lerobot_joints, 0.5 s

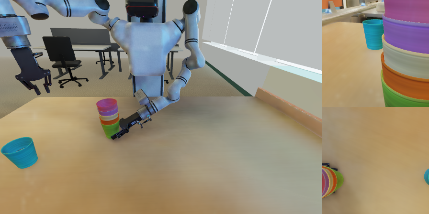R joints 54 61 -104 -55 -98 -105 161, 378 -353 232, 0 10 -99, 45 -89 -9, 23. L joints -34 -129 122 38 56 30 -66, 347 -146 18, 31 -85 -42, -94 -34 0, 60. Camera 857 25 424, -87 6 -48, 6 100 2
{"right_j1.pos": 53.6, "right_j2.pos": 61.4, "right_j3.pos": -103.5, "right_j4.pos": -54.8, "right_j5.pos": -98.0, "right_j6.pos": -105.4, "right_j7.pos": 161.3, "right_grip.pos": 36, "left_j1.pos": -33.9, "left_j2.pos": -129.3, "left_j3.pos": 121.8, "left_j4.pos": 38.3, "left_j5.pos": 55.7, "left_j6.pos": 29.7, "left_j7.pos": -65.7, "left_grip.pos": 93}

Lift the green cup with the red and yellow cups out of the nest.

{"right_j1.pos": 53.6, "right_j2.pos": 61.4, "right_j3.pos": -103.5, "right_j4.pos": -54.8, "right_j5.pos": -98.0, "right_j6.pos": -105.4, "right_j7.pos": 161.3, "right_grip.pos": 37, "left_j1.pos": -35.6, "left_j2.pos": -122.7, "left_j3.pos": 132.2, "left_j4.pos": 49.5, "left_j5.pos": 60.0, "left_j6.pos": 21.9, "left_j7.pos": -82.6, "left_grip.pos": 31}
